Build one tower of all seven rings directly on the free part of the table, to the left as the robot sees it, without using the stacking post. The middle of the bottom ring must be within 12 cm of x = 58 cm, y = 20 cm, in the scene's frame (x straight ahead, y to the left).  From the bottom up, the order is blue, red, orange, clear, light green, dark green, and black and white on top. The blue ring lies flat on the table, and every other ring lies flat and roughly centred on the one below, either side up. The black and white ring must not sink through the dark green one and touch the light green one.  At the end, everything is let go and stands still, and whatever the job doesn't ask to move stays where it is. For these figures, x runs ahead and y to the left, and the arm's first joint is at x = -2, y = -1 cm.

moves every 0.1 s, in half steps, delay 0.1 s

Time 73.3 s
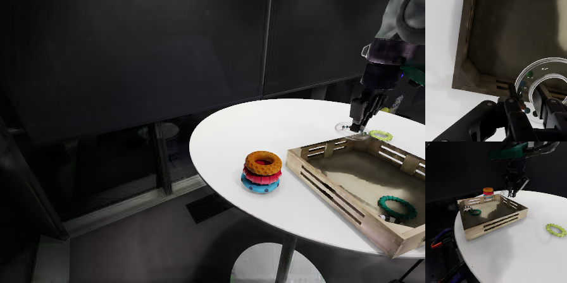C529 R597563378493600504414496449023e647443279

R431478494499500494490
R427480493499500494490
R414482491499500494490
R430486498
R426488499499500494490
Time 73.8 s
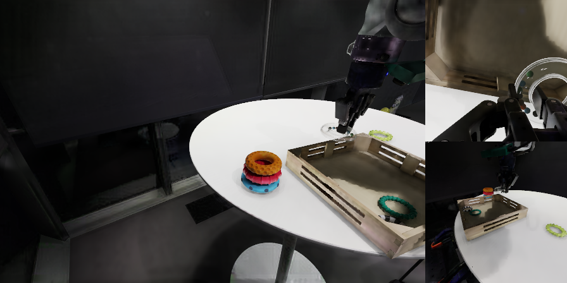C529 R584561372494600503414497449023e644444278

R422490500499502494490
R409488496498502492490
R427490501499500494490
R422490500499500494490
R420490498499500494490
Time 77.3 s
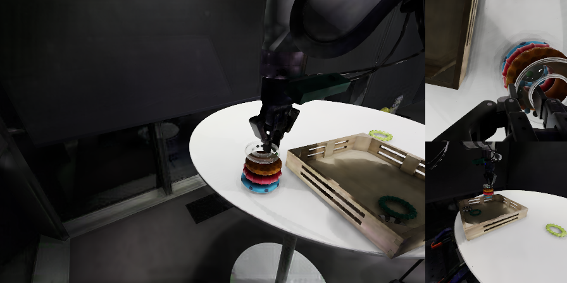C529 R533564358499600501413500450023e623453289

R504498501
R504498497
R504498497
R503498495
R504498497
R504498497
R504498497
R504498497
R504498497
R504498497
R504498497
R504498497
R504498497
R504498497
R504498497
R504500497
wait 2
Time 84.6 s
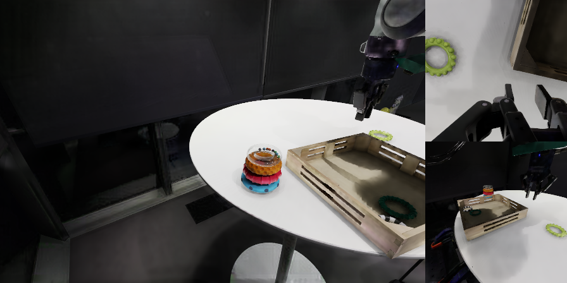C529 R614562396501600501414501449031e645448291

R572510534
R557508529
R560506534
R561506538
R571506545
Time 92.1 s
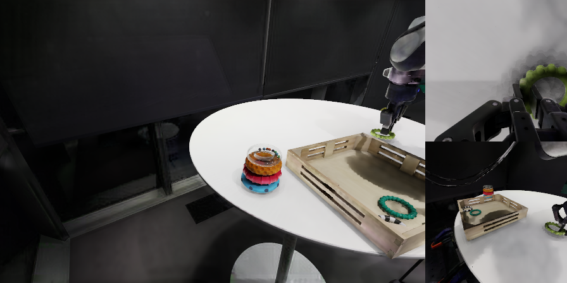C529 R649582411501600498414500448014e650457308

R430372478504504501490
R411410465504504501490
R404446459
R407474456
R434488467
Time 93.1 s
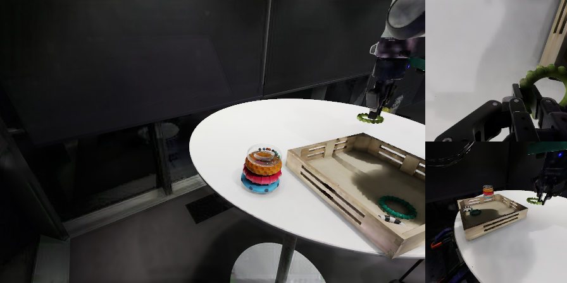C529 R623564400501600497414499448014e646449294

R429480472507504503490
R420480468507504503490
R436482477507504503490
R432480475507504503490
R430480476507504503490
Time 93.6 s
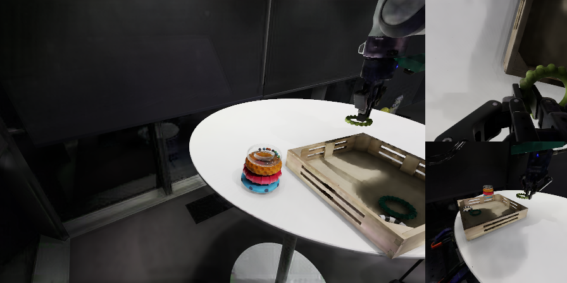C529 R610562393501600497414499448014e645447290

R419480472507504503490
R434482479506504501490
R430482476506504501490
R427482474505504503490
R418480470505504503490
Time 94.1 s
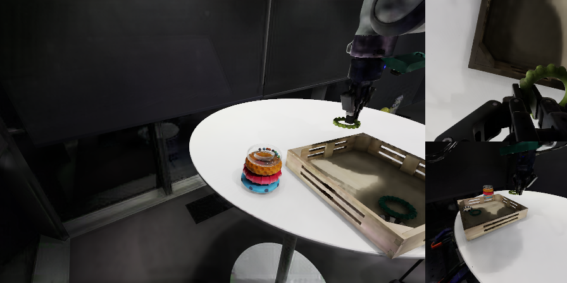C529 R598561387501600498414500448014e643447288

R436480477505504503490
R432480475505504503490
R429480474504504501490
R418478468
R432480477
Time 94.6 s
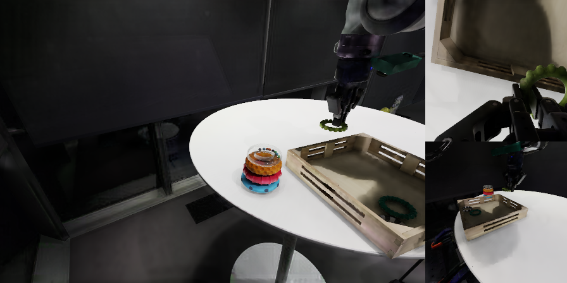C529 R585560381501600499414500448014e640447286

R428478476
R424476479503504504490
R415476475503504504490
R429478484
R425480483
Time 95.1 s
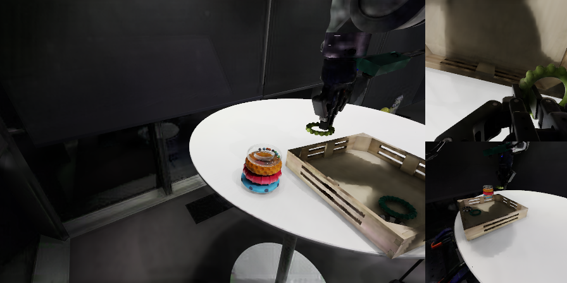C529 R572558374501600499415500448014e638447285

R419482482
R408482478
R422486488
R418488488
R416490487
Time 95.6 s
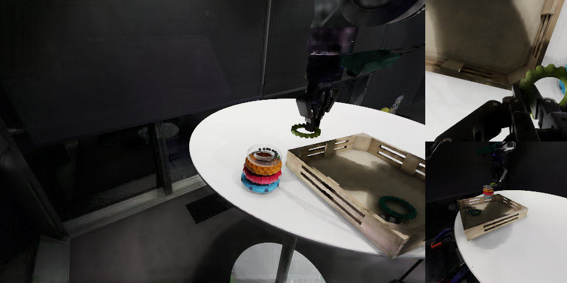C529 R560556367501600500415500448014e635447283

R405490483
R420492490
R416492487
R416492489
R416492489
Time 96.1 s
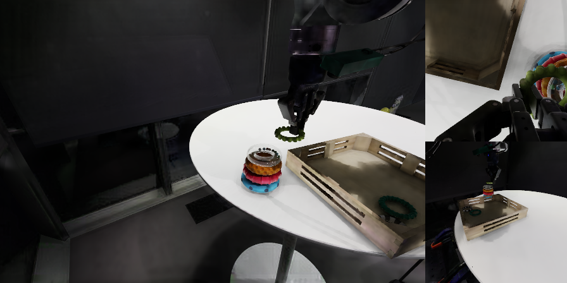C529 R548555361501600500415501448014e631448284

R420494488
R438496497
R449506502
R459514509
R463518508
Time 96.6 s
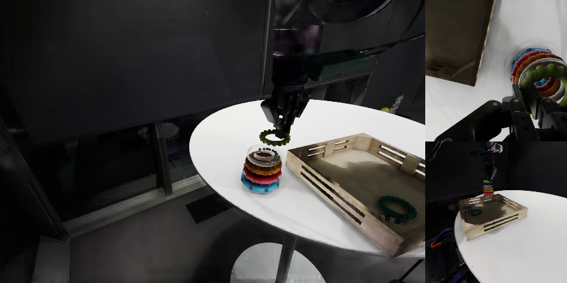C529 R539555357501600500415501448014e627450285

R463518508
R461516508
R463508510501504504490
R466510513501504506490
R470512514503504505490
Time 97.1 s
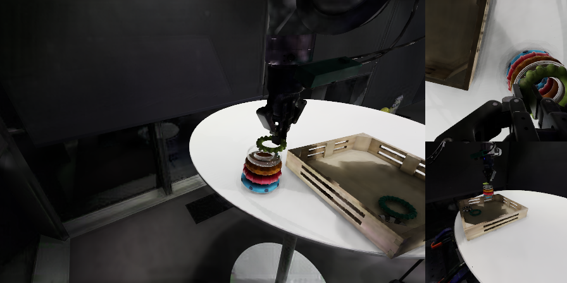C529 R537558356502600499415501448014e625451287

R473516516503504505490
R473512516503504505490
R472508514503504505490
R472502514504504507490
R472500514504504507490
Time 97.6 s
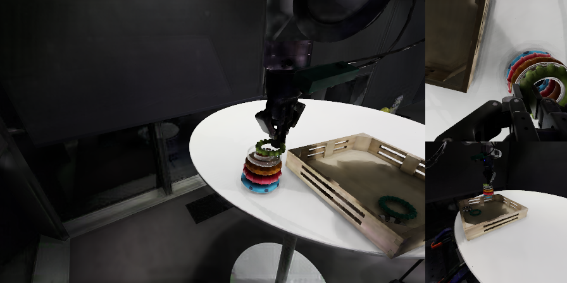C529 R537560356503600499415502448014e624452287

R472498514504504507490
R474500514503504505490
R478500511501504506490
R483502508
R489502506
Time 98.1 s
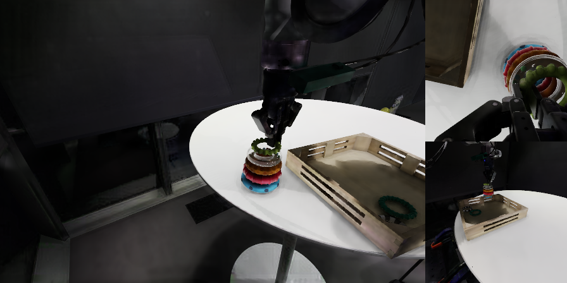C529 R534560357501600500414501449014e624452288

R496500503
hold
hold
hold
hold
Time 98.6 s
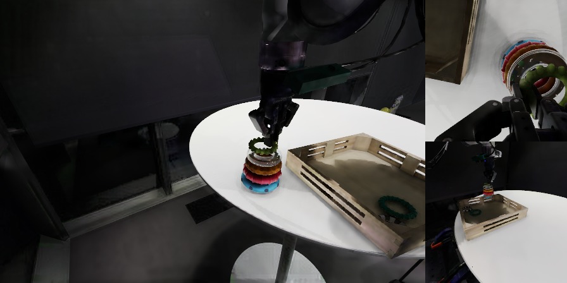C529 R533560358500600500413500450014e623453289

R502498498
R501500496
R501500496
R501500496
hold
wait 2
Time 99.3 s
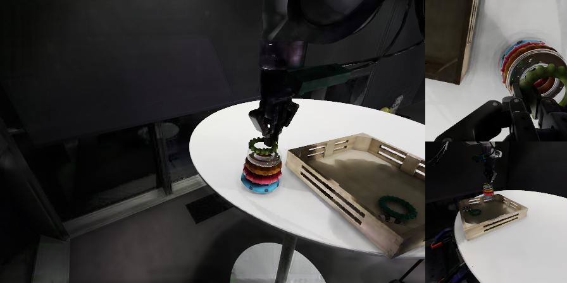C529 R533560358500600500413500450014e623453289

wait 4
R504502497
R504506497
R504508497
R502510500
R500506500
R498504502
R498504502502498500514
R498504502502498500514
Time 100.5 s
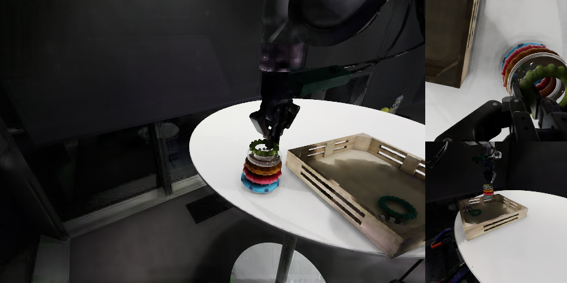C529 R533561357500600499413500450014e623453289

R498504502502498500514
R498502502502498500506
R498502502
R496502503
R496502503
R498502502
hold
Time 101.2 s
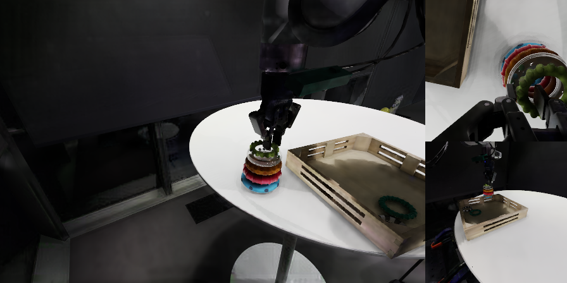C529 R533561357500600500413500450027e623453289

hold
hold
R500482502
R500462502
R519438494
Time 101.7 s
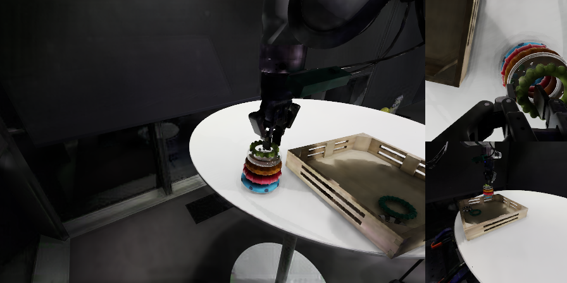C529 R533561357500600500414500449027e623453288

R538416486
R568434474
R592460462
R607490455
R614506450
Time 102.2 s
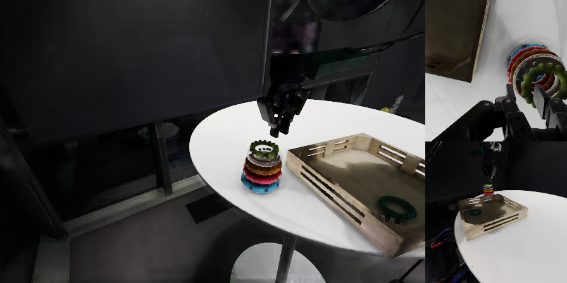C529 R539553356500600502414501449027e628449284

R610512451
R604510452497502505500
R604508450497504505500
R604508450497504505500
R600506451499502506500
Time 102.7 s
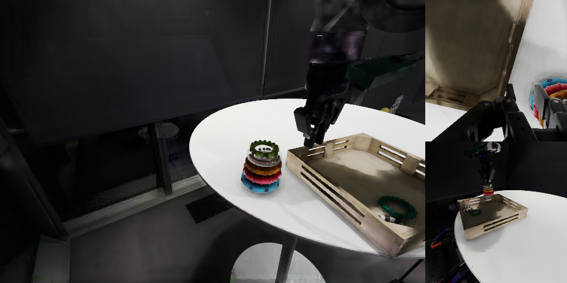C529 R556557349502600501414502449027e638444276

R600506453499502506500
R600506453499502506500
R599506453499502506500
R599504453499502506500
R599504453499504506500
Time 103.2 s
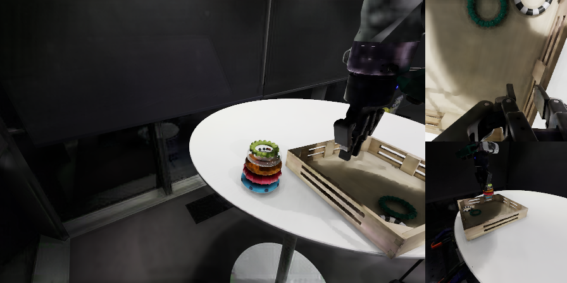C529 R573562343503600500414502449027e647441267

R595504456499504506500
R591506457499504506500
R582506461501502506500
R571504467501502506500
R557502472501502506500
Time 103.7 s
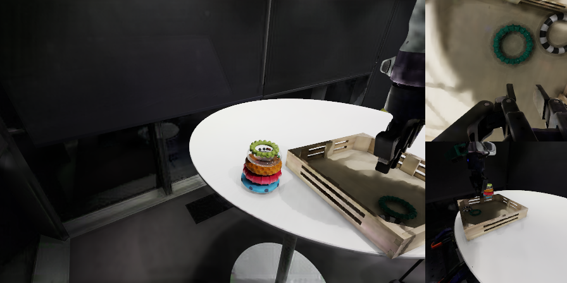C529 R589566336503600500414502449027e656441258

R547498480501502506500
R536500486501502506500
R527500490501502506500
R521502494
R520502496
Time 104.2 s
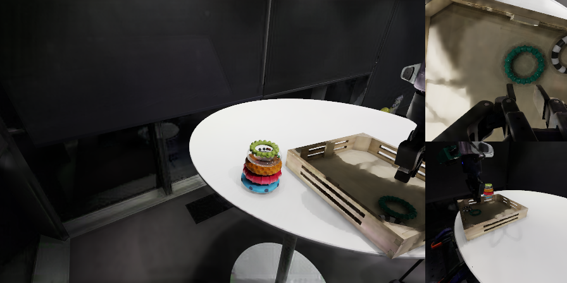C529 R596568332502600500414502449027e660441254

R518502496
R518502498
R516500499
R513496501
R511492502
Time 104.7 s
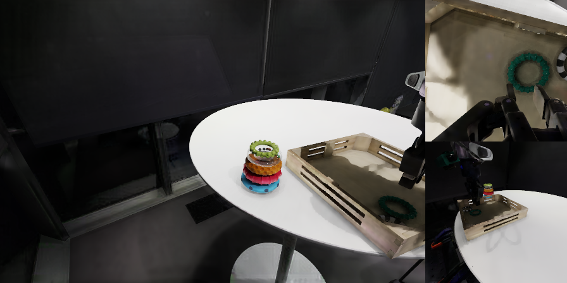C529 R598571331502600500414501449027e660441253

R507488505
R507488505
R507486505
R507486505
R505488503
R504490499
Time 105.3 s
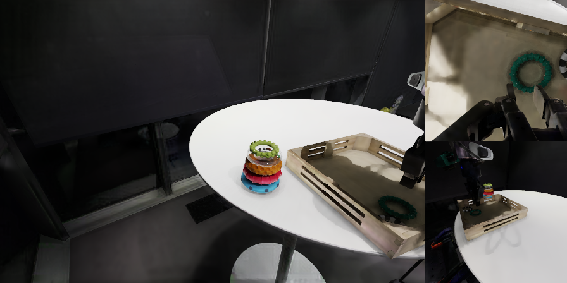C529 R599571332501600500414501449027e660441253

R501496496
R499498496
hold
hold
hold
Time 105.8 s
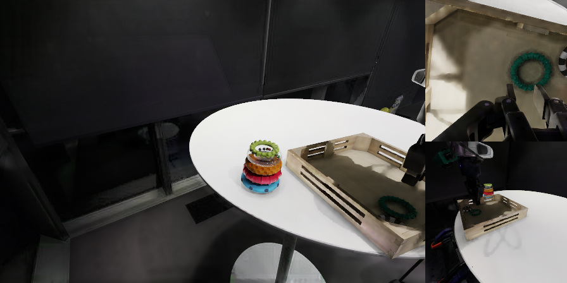C529 R600570332499600501414500450027e662441251

hold
R502520498
R505540497
R506556499
R503562504
R499560506
R498552509
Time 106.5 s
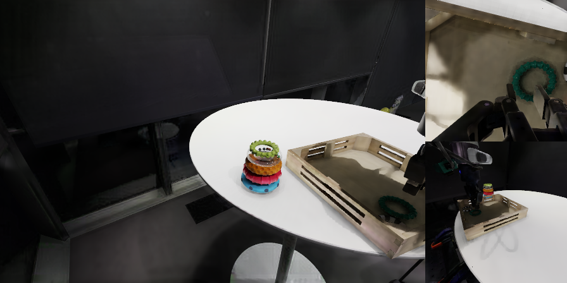C529 R601576330500600500414500450027e660441254

R498538509
R496532509
R496528511
R496528509
R498526509
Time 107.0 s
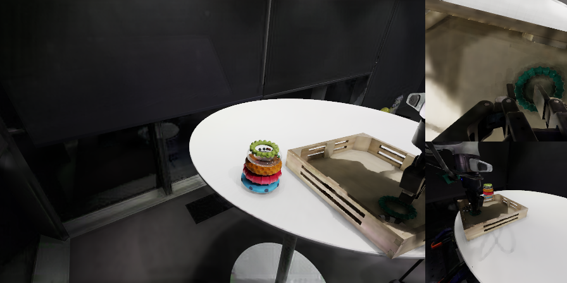C529 R601581330500600499414500450027e656441258

R498526509
R498528509
R498524509
R498518509
R498514509
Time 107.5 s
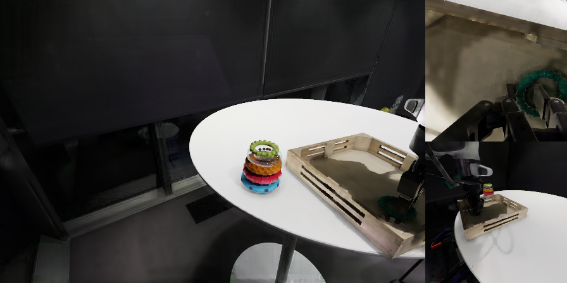C529 R601584330500600499414500450027e655441261

R496510509
R496510509
R496508509
R497508507
R499506506502500500472
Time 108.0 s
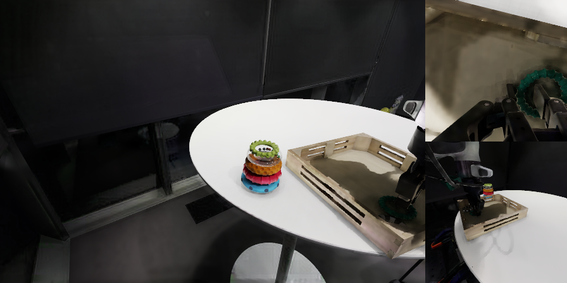C529 R601585331500600500414500450027e654441262

R499504504500500500472
R501500504500500498475
R500498502500500498485
R500498502500500498488
R500498502500500498488
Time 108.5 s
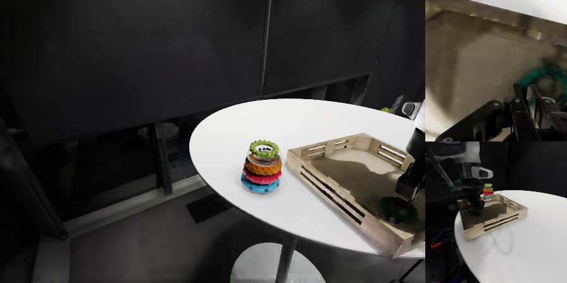C529 R601586331500600500414500450012e653441263

R500498502500500498488
hold
hold
hold
hold
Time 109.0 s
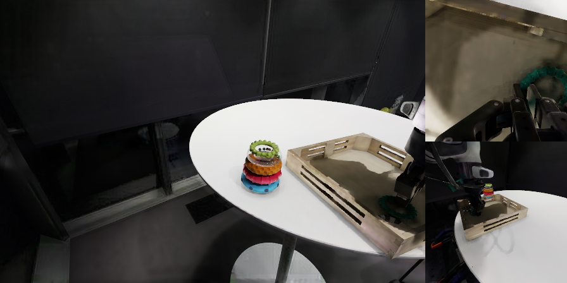C529 R600586332500600500414500449012e653441263

hold
hold
hold
hold
R500478498
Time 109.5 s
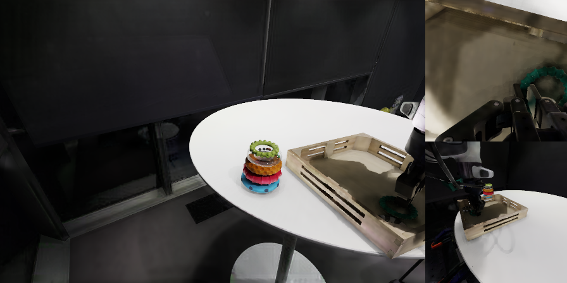C529 R601586331500600500414500449012e653441263

R500456498
R494414501
R490378502
R455368511
R422372520505500505490
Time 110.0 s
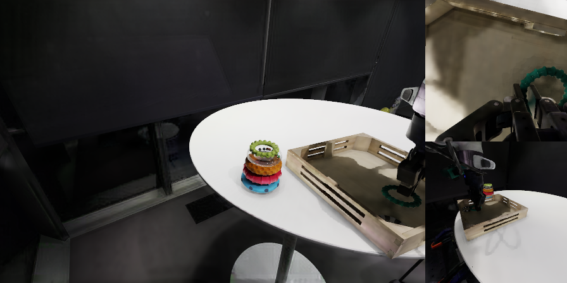C529 R600576333502600498413501450012e656441259

R402408522
R392444520
R392472520
R413494514
R412500518494500499490
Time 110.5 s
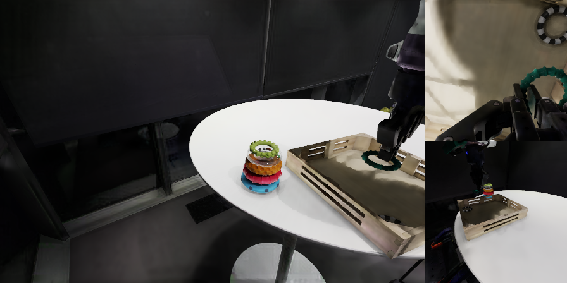C529 R586559339501600503414502450012e657441256

R406498520492500502490
R397492524494500501490
R411494516
R408494517
R404494518
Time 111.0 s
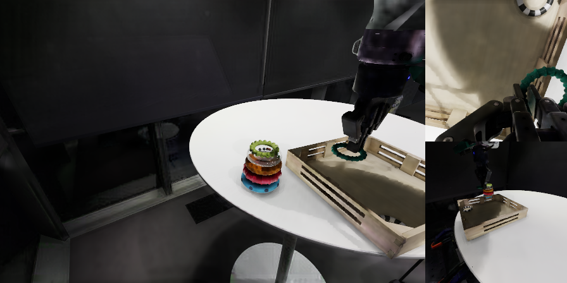C529 R573557344501600502413502450012e649441265

R396490522
R411494516
R410494519
R406494521
R399492525
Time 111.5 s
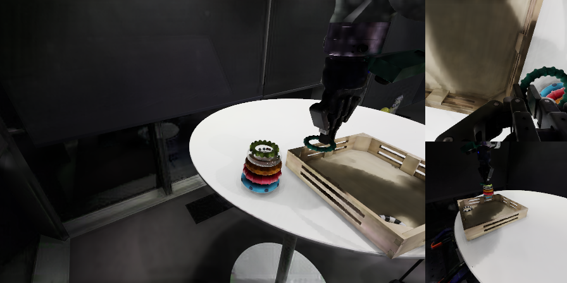C529 R559554349500600501413501450012e641443273

R414496518
R410498519
R410498519
R410498519
R415498516
